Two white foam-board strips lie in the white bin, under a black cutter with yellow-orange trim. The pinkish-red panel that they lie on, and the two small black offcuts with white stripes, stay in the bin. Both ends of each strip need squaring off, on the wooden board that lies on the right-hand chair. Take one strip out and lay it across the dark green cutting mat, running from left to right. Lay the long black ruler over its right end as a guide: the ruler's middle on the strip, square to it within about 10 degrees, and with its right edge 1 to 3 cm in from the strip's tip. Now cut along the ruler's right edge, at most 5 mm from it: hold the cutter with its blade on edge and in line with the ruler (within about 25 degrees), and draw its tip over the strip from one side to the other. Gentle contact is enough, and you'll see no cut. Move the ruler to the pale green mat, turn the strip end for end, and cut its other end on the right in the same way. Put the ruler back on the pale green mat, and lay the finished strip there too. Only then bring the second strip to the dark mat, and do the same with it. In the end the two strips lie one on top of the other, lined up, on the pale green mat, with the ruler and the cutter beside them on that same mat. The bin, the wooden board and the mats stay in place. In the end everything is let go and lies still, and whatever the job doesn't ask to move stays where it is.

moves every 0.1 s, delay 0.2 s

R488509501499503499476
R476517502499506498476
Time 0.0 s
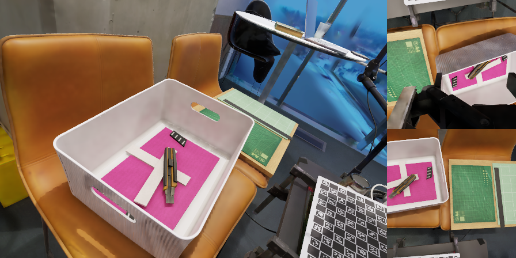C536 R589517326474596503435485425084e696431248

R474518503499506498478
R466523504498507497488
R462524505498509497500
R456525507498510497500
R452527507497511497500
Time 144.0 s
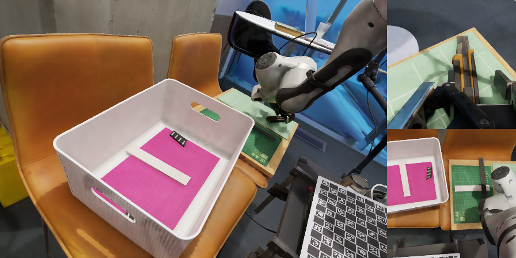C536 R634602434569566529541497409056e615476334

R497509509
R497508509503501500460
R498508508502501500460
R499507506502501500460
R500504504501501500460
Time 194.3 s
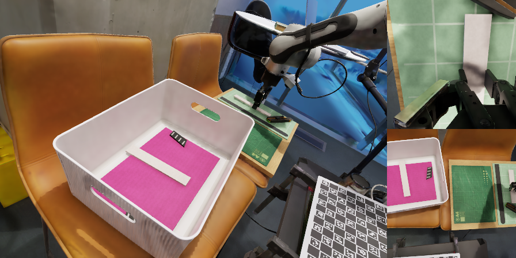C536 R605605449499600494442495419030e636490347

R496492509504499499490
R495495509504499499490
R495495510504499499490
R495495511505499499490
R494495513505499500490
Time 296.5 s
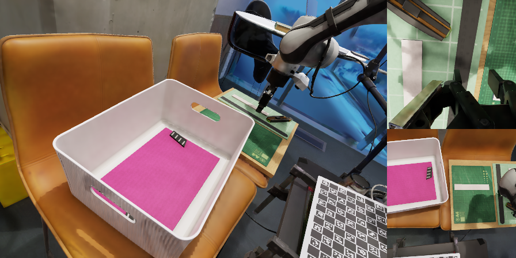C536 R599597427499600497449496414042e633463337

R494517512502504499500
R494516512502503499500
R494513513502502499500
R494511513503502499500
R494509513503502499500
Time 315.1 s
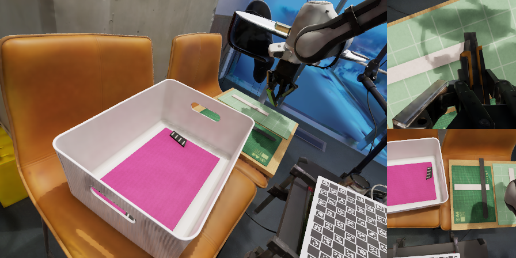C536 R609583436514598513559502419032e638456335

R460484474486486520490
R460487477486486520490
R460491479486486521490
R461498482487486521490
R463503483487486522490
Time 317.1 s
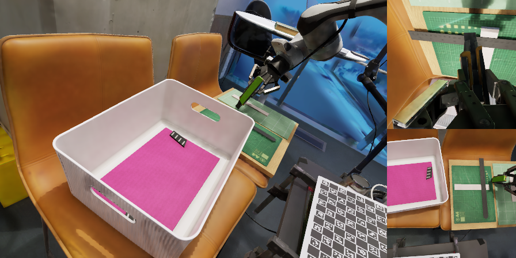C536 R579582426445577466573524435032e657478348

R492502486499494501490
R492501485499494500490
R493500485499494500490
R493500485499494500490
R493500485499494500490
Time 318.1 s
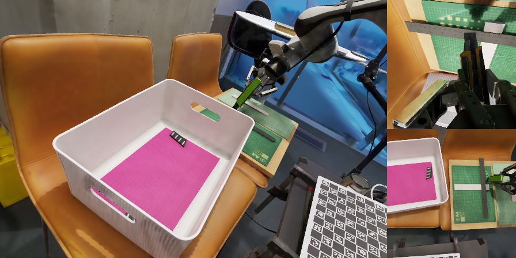C536 R576583423445574462575525439032e657481349

R505501499
R504500499
R502499498
R501498498
R500498499
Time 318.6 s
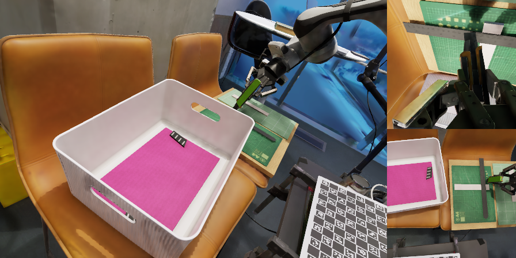C536 R577583423445575462575524439032e656481349

hold
hold
hold
hold
R499501502
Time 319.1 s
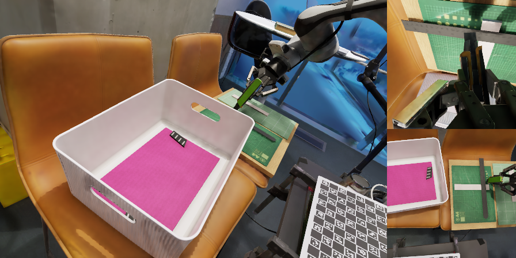C536 R577583422446575462576524439032e656480349

hold
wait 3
R500502499
R501503498
R503504497
R504505496
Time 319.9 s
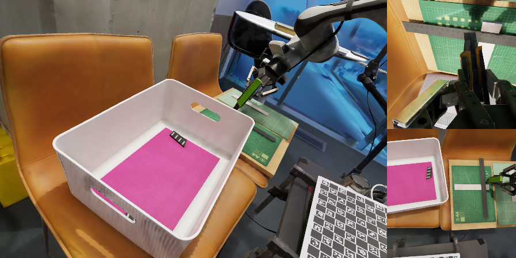C536 R577583423446575463575524439032e656479349

R505505496
R506504496
R505502497
R504500497
R503499498
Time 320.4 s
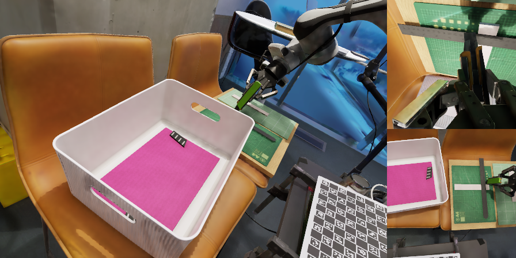C536 R578585422446575463575524439032e657479349

R502498498
R502497499
R502497499
R502498499
R501498499
hold
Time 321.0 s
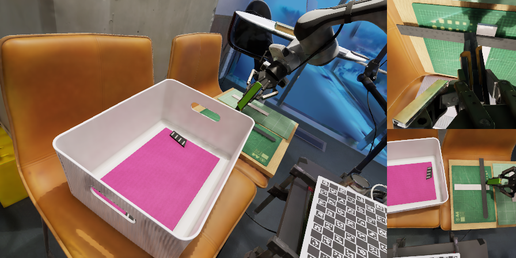C536 R578585422446575463575524439032e657479349

hold
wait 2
R499501499
R500503498
R501504497
R502504498
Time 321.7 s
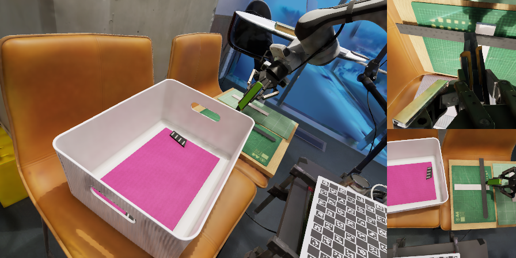C536 R579585421446575462575524439032e658479348

R504503497
R506503495
R507503493
R509503492
R509503491
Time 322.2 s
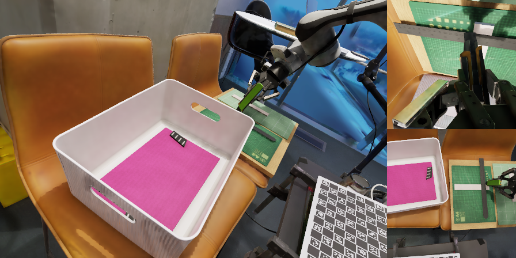C536 R579585420445575463575525439032e658478348

R510503491
R510503491
R510503491
R507503493
R505503495
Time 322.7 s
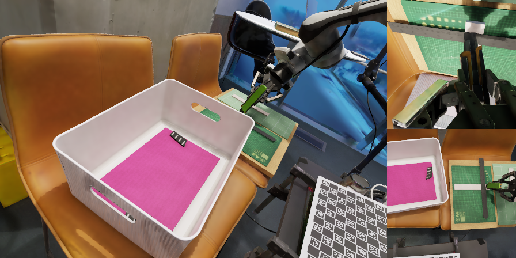C536 R582585418445575463575525439032e660475348

R503503497
R501503498
R501503499
R501503499
R501503499
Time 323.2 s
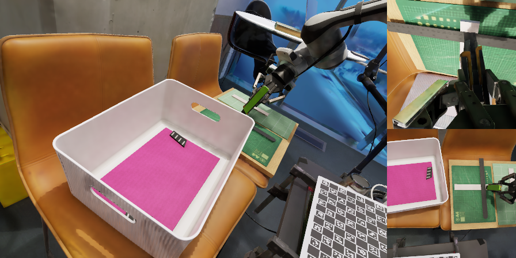C536 R583585417445575463575525439032e662474347

R501503499
R501503499
R501503499
R501503499
R501503499
R501502499
R504502497
R507502495
R510501493
R512500492
R513497493
R513493495
R511487499
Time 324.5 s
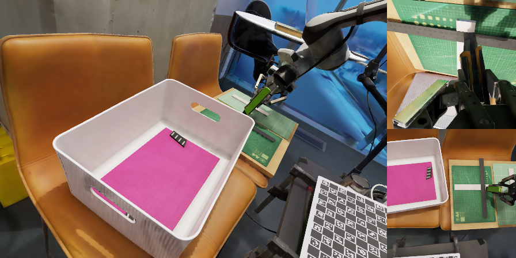C536 R585586415445574462575525439032e663473347

R509481502
R505479504
R502479505
R501478505503501497490
R501478505504502494490
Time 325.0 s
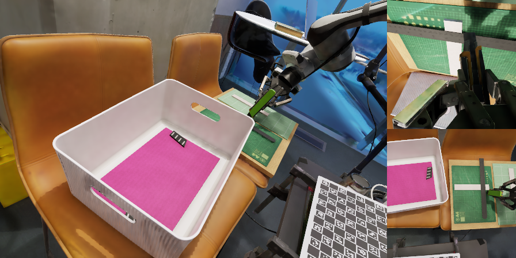C536 R589585414445575462575523438032e665470345

R504477507507504488490
R508477509510507482490
R512478511512509478490
R515478511514510475490
R519479512514510475490
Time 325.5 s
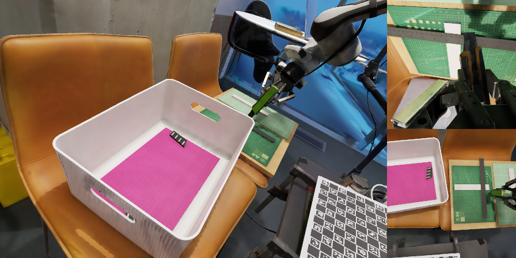C536 R591582415452582469575520437032e663463342

R522481513514510475490
R525484515515511475490
R526486517515511475490
R526489518515511476490
R526490518515511477490
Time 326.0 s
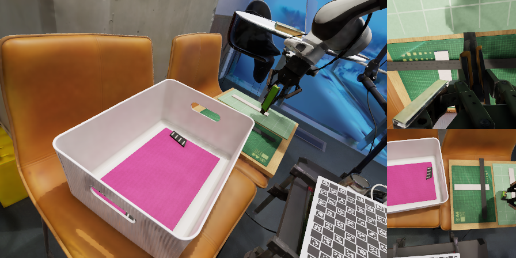C536 R599580419477596487573509432032e654452335

R525492520515511477490
R525494521516511477490
R524496522516511477490
R523498523516511478490
R521501523517511478490
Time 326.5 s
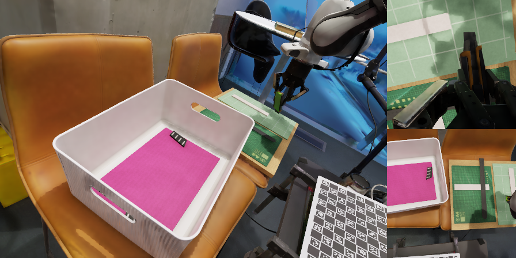C536 R612581423507600505567499425032e645448330

R520505525517511479490
R517510526517511478490
R516514527517510478490
R513516529517509478490
R511516531517509478490
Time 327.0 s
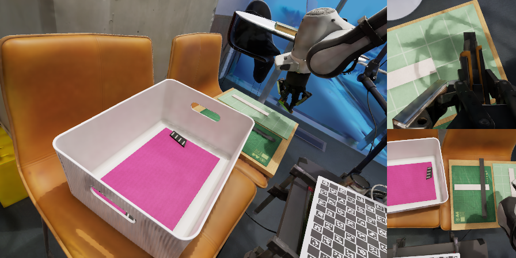C536 R625585427536591518556494418032e634451329

R507515531516509480490
R504514531515508481490
R500513530514506484490
R497512529513505486490
R494511527512504489490
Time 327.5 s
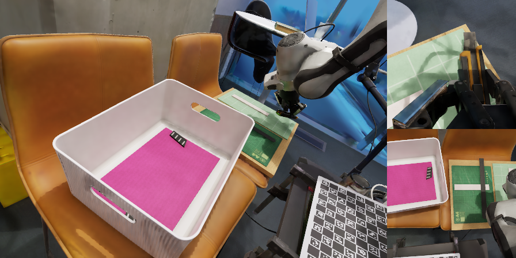C536 R633594429559577525547493412032e622462331

R492509525510503491490
R490507523509502493490
R489505522508501495490
R487500520507500496490
R487498519507500497490
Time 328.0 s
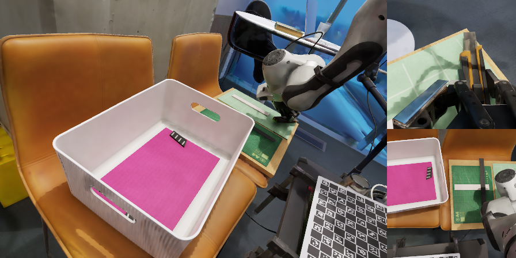C536 R636601431567569527542494410032e617472333

R486497518506500498490
R485496518506500498490
R485496517506500498490
R485497517506500498490
R486499516506500498490
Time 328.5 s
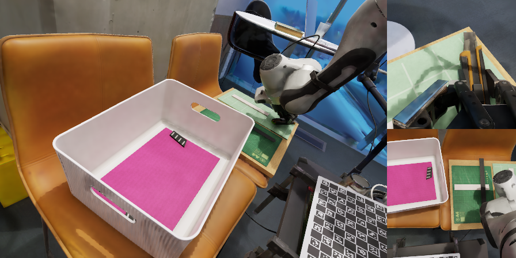C536 R637603432568568527542494410032e616475333

R486500516506500498490
R485501516506500498490
R485501516506500499490
R486501516506500499490
R486501516505500499490
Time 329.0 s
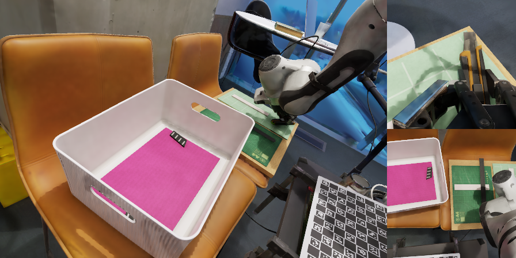C536 R637604432568568527542494410032e616476334

R486500516505500499490
R486500516505500499490
R486500516505500499490
R486500516505500499490
R486500516505499500490
R486500516504499501490
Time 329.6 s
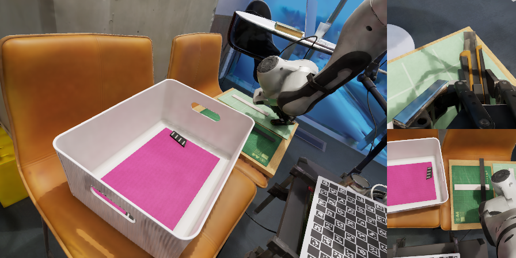C536 R637604433570566527541494409032e615477334

R486500515504499502490
R486500515504499502490
R486500515504498502490
R486500515504498502490
R486500515504498502490
R486499515504498502490
R486499515504498502490
R500500500500500500490
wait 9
R499494500
R499488501
R497486504501500501490
R494484506
R493483508502499501490
R490482510502499502490
R489482510503499502490
R486482512503498502490
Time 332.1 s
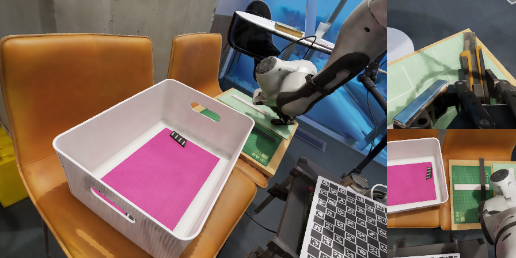C536 R637604433571565527541494409032e615477334

R485482514504498502490
R485482514504498502490
R486483513503498502490
R487484511503499502490
R488485510503499502490
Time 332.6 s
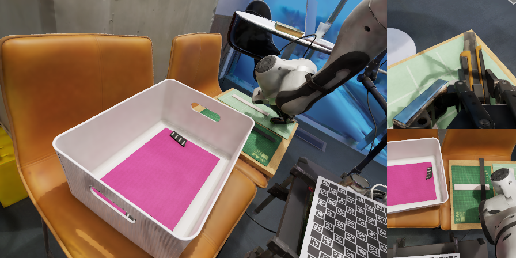C536 R636603434570565528541495409032e615477334

R488485509503499502490
R489486509503499502490
R490487507502499502490
R493490504
R497495501
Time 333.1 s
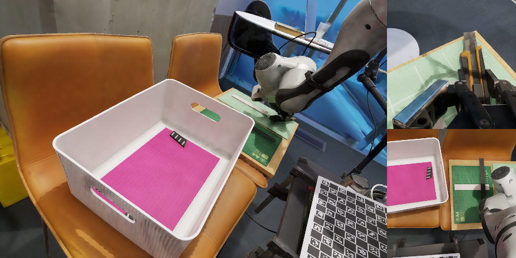C536 R634601436570565530542497409032e615477333

hold
R501502497
R501503497
R501503497
R501503497
R500502498
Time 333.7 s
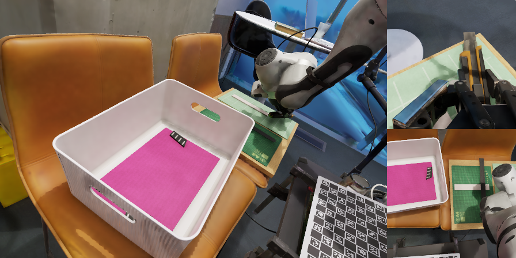C536 R633599437569566531542499409032e615475333

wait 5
R500504501
R500507501
R500508501
R501510501
R501513501
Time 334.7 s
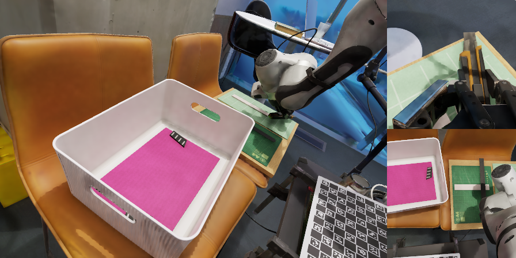C536 R633599436569566531542498409032e615475333

R501512502
R501512503
R501511504
R500509505
R500507505
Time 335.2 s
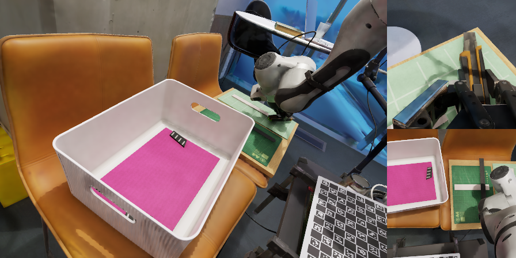C536 R633602435569566530542498409032e615477333

R500506506
R500505506
R500505506
R500505506
R500504506
R499504506
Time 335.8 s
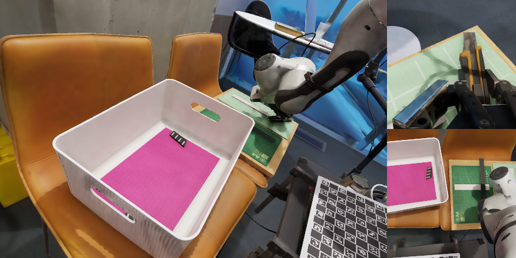C536 R633603435569566530542498409032e615477333

R499502504
R499501502
hold
hold
hold
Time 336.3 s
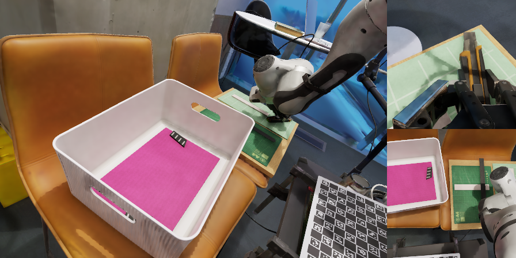C536 R633604437569566531542498409032e615479334

hold
hold
R500499499500500500524
R500499499500500500524
R500499499500500500524
R500499499500500500517
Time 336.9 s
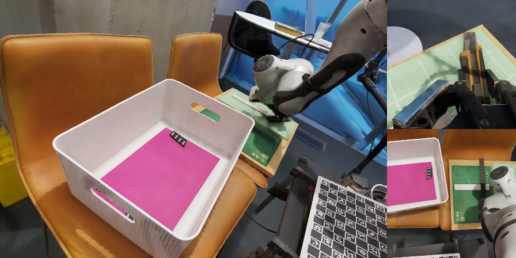C536 R633604437568566531542499409035e615479334

R500499499500500500508
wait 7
R500495498
R500492498
R497482496500505504500
R494473494501508507500
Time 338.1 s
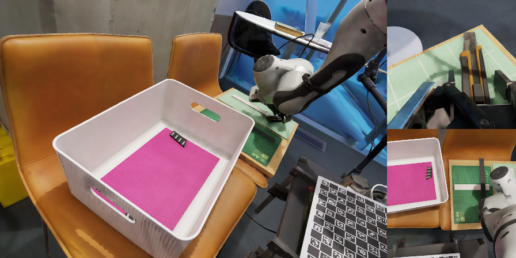C536 R633604437568566531542499409056e615479334

R488468489500514511500
R484466482500518515500
R478470476499521518500
R473473473499521519500
R469479469499521519500
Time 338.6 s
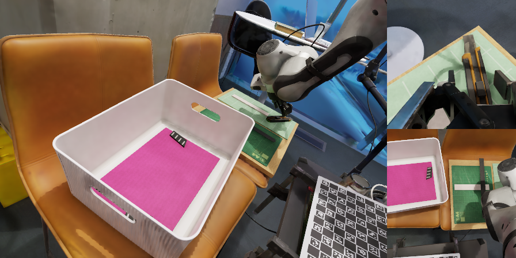C536 R628595437565572526532506405056e617473333

R465484467499521519500
R462490465499522519485
R460493465499522519485
R460497465498522518487
R460500466498522518500
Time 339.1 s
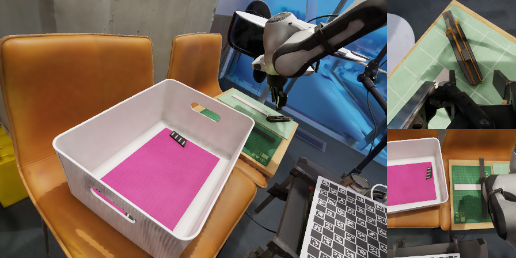C536 R614588430550585513505512401049e621464331

R474501474498516513500
R474504475499515513500
R472507474499517515500
R467512474500519518500
R466514475501520519500
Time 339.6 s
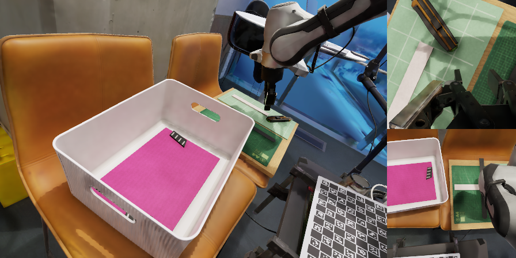C536 R601588421536593503481511402041e622460330

R478510481500515514500
R482512483500515513500
R484512485500515514500
R488510488501512512500
R491511489501511511500
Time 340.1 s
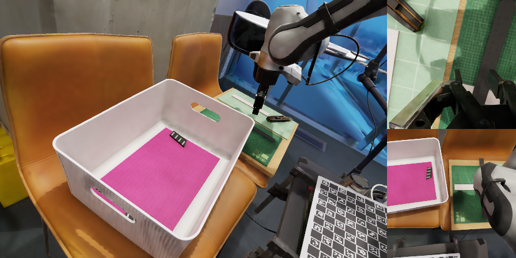C536 R590593415518598499460506408041e623459330

R493511490500511510500
R494509490500510509500
R496509492500509508500
R497509494500507507500
R498509494500507506500
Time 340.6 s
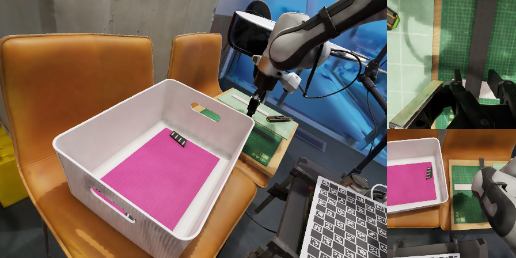C536 R586597412507600498448502414041e625459331

R499510495500506505500
R500511496500505505500
R500511497500503504500
R501510498500502503500
R501509499
